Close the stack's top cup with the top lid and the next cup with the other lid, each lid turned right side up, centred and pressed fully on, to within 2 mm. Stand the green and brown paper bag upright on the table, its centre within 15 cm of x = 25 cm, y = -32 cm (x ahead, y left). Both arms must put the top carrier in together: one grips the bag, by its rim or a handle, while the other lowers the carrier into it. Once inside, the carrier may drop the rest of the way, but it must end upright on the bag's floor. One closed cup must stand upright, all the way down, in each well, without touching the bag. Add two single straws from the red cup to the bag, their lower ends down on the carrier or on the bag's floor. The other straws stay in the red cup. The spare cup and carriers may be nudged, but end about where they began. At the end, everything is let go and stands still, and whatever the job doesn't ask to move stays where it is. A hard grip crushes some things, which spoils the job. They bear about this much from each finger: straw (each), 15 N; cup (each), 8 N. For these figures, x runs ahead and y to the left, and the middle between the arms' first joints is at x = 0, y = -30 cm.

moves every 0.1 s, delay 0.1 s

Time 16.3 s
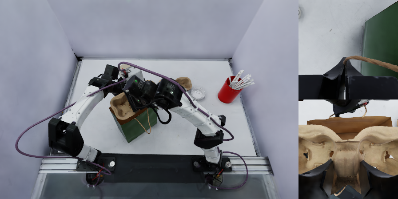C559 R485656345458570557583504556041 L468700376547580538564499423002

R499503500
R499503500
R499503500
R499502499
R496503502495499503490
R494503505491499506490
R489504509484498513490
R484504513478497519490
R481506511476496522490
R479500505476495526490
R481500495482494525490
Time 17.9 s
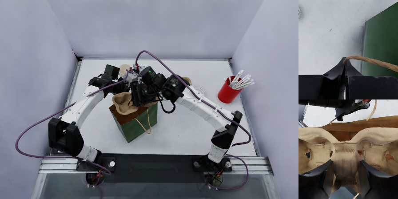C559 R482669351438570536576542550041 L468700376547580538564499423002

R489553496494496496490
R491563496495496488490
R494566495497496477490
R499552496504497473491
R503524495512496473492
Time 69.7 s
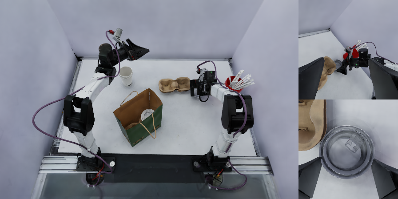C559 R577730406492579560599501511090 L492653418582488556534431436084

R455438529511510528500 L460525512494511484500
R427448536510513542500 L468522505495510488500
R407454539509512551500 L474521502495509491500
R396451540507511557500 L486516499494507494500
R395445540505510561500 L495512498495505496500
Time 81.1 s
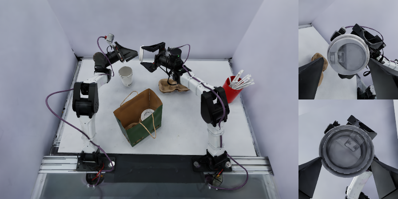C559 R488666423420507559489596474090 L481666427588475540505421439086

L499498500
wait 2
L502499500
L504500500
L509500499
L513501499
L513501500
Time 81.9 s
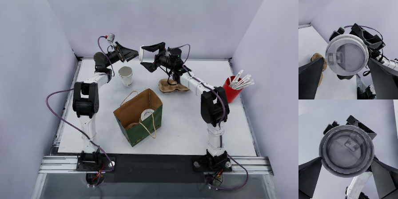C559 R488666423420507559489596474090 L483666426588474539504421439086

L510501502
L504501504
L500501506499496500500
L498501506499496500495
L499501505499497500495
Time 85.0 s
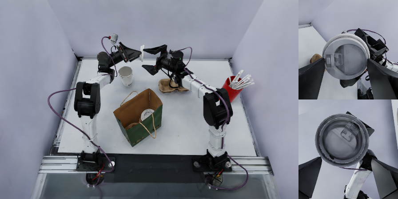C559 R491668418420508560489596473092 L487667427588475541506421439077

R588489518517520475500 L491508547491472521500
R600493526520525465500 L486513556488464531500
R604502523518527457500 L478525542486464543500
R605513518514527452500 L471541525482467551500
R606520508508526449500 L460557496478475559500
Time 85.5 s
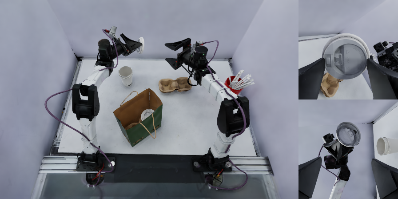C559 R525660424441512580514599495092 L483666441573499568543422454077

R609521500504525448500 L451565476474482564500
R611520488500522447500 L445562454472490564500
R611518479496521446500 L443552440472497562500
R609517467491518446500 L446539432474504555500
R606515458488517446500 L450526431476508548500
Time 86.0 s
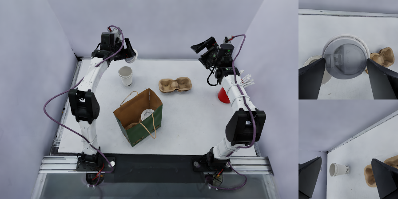C559 R565663423479529593563577491092 L468681434538556573590461482077

R598512451484514449500 L459516440480509539500
R592508446482512452500 L467510449483509531500
R580506443480510457500 L479505465488507521500
R572504442479508460500 L488502477492505513500
R556510450482506468495 L494499487496504507500
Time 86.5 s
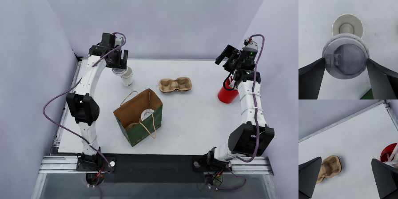C559 R600666406514544589590531470092 L455686417516580557598494480077

R545516458484505474495 L498498492498503504500
R528523473488503483494 L500496494499503503500
R517533483489502489494 L501496495499503502500
R510527491492502494495 L502495496
R509515496496502495494 L502495498
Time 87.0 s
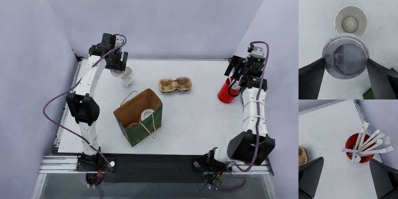C559 R612671394528551582593505465084 L454687415514583555598498478077

R508501498499502496494 L501498499
R508497499500502496494
R507498498500503497494 L501502500
R507498498499503497494
R506499498500503498494
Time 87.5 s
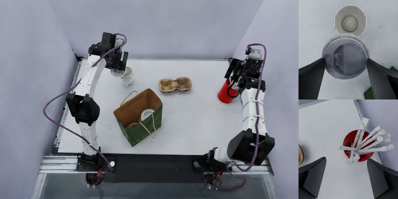C559 R612674394529552581594502465075 L454685414514583555597499477077

R505499498499502498494
R503499499500501499494
R502500499500500500494
R500500500500500500494
R499500500500500500494
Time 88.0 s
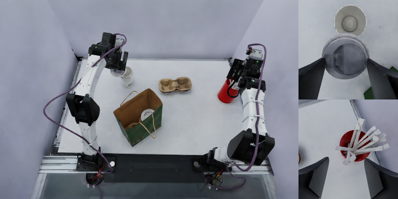C559 R614673394532551580593500463065 L454685414514583555597499477077

R498500501500499500494
R498500500500499500494
R498500500500499500494
R498500501500499500494
R498500501500499501494
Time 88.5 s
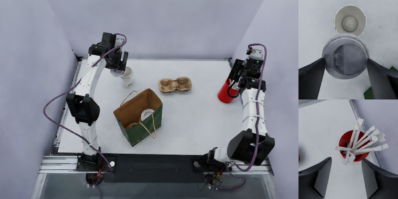C559 R614673393532551580593500462055 L454685414514583555597499477077

R499500501500500501494
R499500501500500501494
R499500501500500501494
R499501500500500501494
R499500500500500501494
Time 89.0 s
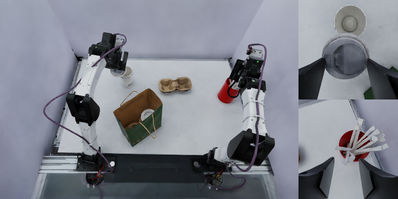C559 R614673393532551580593500462046 L454685414514583555597499477077

R499500500500500501494
R499501501500500501494
R499500500500500501494
R499500501500500501494
R499500500500500500494
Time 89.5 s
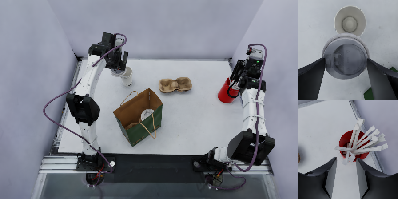C559 R614673393532551580593500462036 L454685415514582555597499477077

R499500500500500500495
hold
hold
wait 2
L503508508501500500500
L506514517
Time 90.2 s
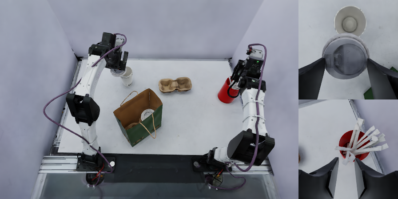C559 R614673393532551580593500462031 L454685415514582555597499477077

L511526530502500500500
L515538541502500499500
L514538542
L512529538503499499500
L508513527505499499500
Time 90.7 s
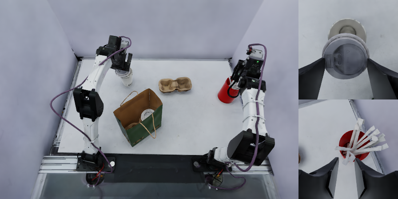C559 R614673393532551580593500462031 L459698424515583554597499475077

L507503519506499499500
L505501512505499499500
L503506508503499499500
L501508504
L499509502
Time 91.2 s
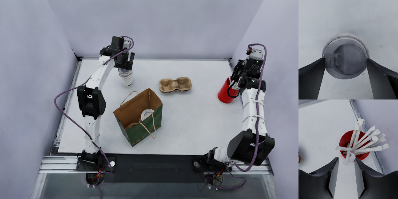C559 R614673393532551580593500463031 L461701429516580558597499475077

L499504501
L499503501
L499503500
L499503500
L499502500
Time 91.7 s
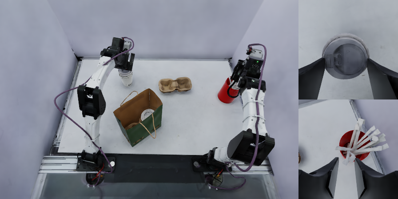C559 R614673393532551580593500463031 L461702430516580558597499475077

hold
hold
hold
R507501495506502502500 L499504500
R514501490512503504500 L500506500
R526501481524506508495 L499510500
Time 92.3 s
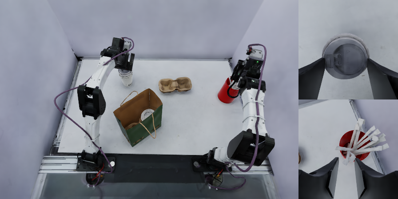C559 R614674393532550580592501462031 L461703430515580557597499476077

R536496477534508511495 L500512500
R539490478543509512494 L500511501
R537483483547507511500 L499510499
R532482490546504509495 L498508497
R528482493543503508500 L497508496
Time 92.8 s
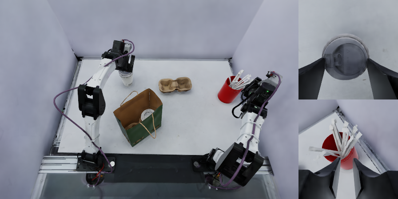C559 R630680379544526586581529450024 L461707431515579559597499476077

R517488503532499504495 L500508495
R509495510522497501500 L502508494497500501500
R504506516513496499495 L500507493496500501500
R503517515508496499500 L499505494496500501500
R501519513505497499500 L499499494496500501500
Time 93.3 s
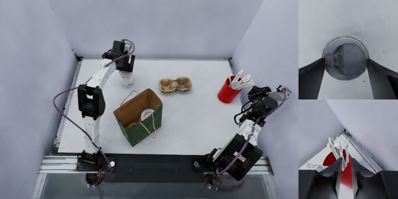C559 R638682379547504588576549457017 L461707431515578560597499477077

R499516511503497498500 L499492495496501501500
R498506507503497497500 L499486495497500500500
R498501504503498497500 L499480497499500500500
R498501501502498498500 L499476497502501499500
R497504501 L499472496503501499500
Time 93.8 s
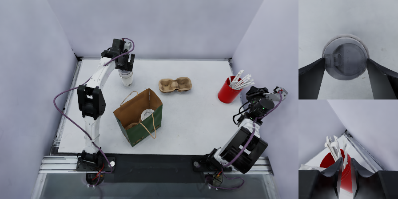C559 R638686382546501589577549460016 L461703430515579559597499477077

R497507501 L499465495506501498500
R497508501 L498454494508501498500
R497508501 L498444493511501497500
R498505500 L498438492512501497500
L497436490512501497500
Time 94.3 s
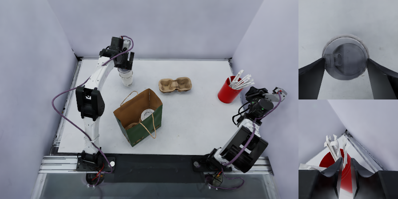C559 R638687382545501589577549460016 L461697429515577562597499477077

L497439489512501497500
L497436486513501497500
L496430484514501497500
L495419477516501496500
L494413472518501496500
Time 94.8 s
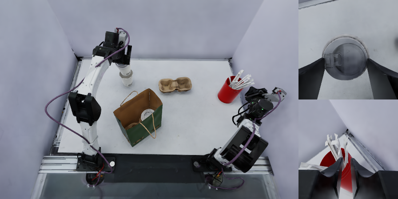C559 R638687383544500590578549461016 L460679426518568571597499477077

L504414459516504496500
L514417448515506496500
L528428433510511497500
L538440423505514498500
L536453415501515499500
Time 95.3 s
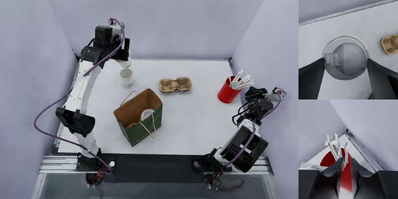C559 R638687383544500590578549461016 L465652410526554580595499470077

L532460412499515499500
L523468407498516500500
L516471404497516501500
L509477401496517502500
L504484399494518503500
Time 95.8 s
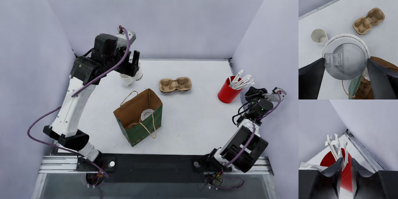C559 R638687383544500590578549461016 L479639376544554572586498448077

L497494404492518505500
L490501409491517507500
L486505430492513507500
L485506446493510507500
L487505470496505505500
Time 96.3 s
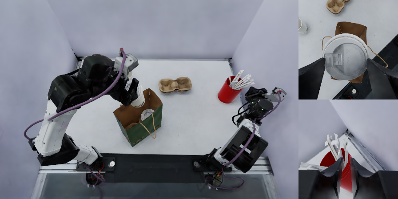C559 R638687383544500590578549461016 L480636342558561554570497429077

L491502485498502503500
L494500494
L495499497
L496498498
L497498498
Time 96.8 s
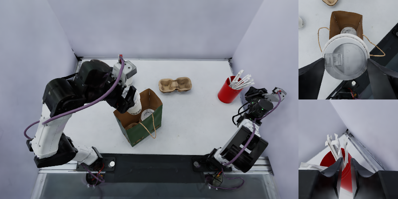C559 R638687383544500590578549461016 L478637337557564551568498426077

L497498498
L498497499
L499496499
L499496500
L500498500
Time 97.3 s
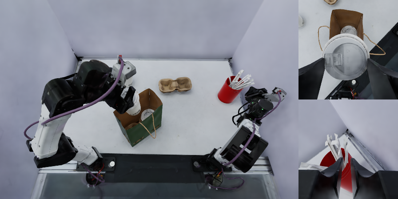C559 R638687383544500590578549461016 L478637336557564551568498427077

hold
hold
hold
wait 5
R502500503 L502512504496500504500
R503501506 L504521506493500506500
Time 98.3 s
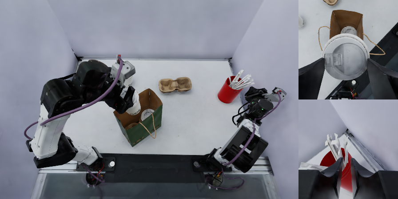C559 R638687383544500590578549461016 L477636336557564551568498427077

R505502511499500501500 L507541511488501511500
R508503516 L510557514484502516500
R509500519499500501500 L511567513484503514500
R510495520 L511568510488504511500
R509491517 L508564506493504505500
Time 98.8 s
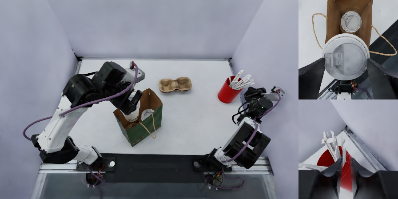C559 R638691385543504590577550461016 L479655340543581540570498428077

R509492514 L506553503498504500500
R507492510 L506541503502504496500
R507490508 L507536504503503494500
R506489507502502498500 L507534505503503494500
R506488507502502498500 L507533505503503495500
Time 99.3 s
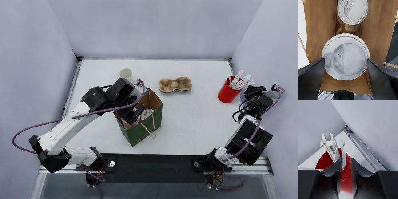C559 R639691388543505590577551461016 L477679339538586533569497428077

R506489507502501498500 L507527505503503495500
R506490506 L507522505503503495500
R505493505 L508522503501503496500
R503497503 L506527502499503498500
R502499501 L505520502499502498500
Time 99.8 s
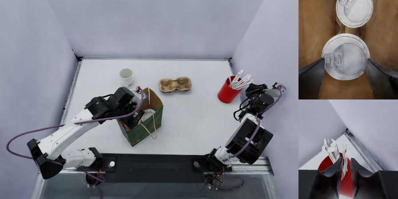C559 R640689389544503590577550461016 L478691339540585535569498427077

L505514502500502497500
L504506501501502497500
L503502501500502497500
L503500500500502498500
L502500500
